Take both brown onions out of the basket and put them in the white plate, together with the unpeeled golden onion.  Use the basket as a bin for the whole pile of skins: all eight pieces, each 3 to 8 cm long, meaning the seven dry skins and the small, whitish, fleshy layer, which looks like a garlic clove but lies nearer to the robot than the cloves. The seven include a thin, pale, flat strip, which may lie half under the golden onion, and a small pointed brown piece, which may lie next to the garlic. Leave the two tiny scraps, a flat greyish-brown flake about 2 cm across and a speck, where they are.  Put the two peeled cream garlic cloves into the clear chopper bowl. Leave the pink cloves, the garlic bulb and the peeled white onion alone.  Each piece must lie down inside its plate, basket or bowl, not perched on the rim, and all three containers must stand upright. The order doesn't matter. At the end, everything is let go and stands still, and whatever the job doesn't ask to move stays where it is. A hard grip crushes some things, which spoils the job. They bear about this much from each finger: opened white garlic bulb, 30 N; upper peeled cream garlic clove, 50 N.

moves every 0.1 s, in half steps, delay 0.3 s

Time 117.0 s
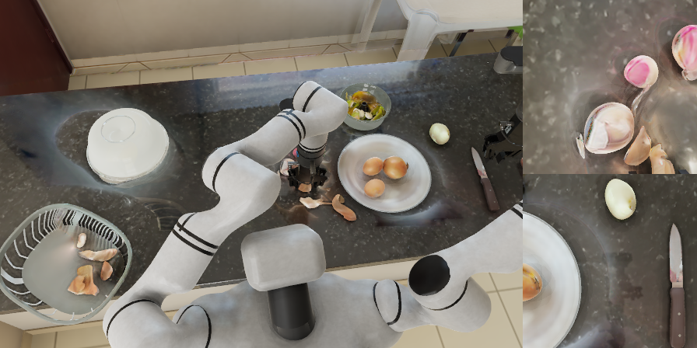C559 R622684368500600500600500501020e614620320 L527721373503600508600497500030e490630326

L498502502500500500471
L500486502500500500475
L500470500500500500476
L502430500504500498476
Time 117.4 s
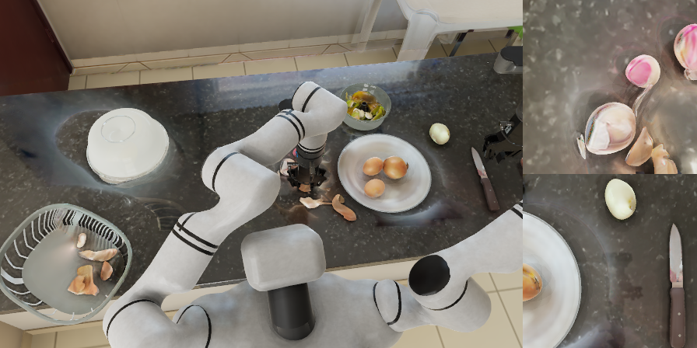C559 R622684368500600500600500501020e614620320 L527722373503600508600497500024e490629326

L504396500506500494476
L508422505506500494490
L504470502
hold
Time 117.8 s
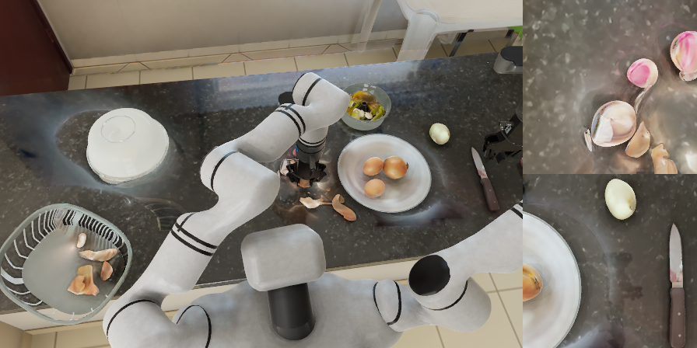C559 R622684368500600500600500501020e614620320 L527708374504599510600496500024e489626325

hold
L504498500
hold
hold
